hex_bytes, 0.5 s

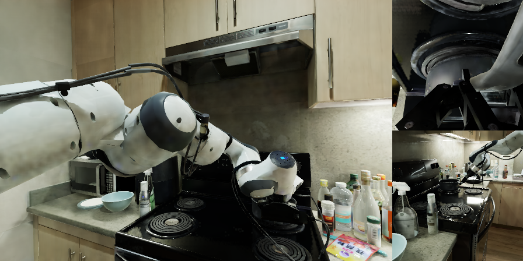R 312 349 767, 19 76 62, -95 -1 30, 36. Camera 425, 0 0 100, 100 2 0

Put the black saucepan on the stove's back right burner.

8007F580380280D803FED
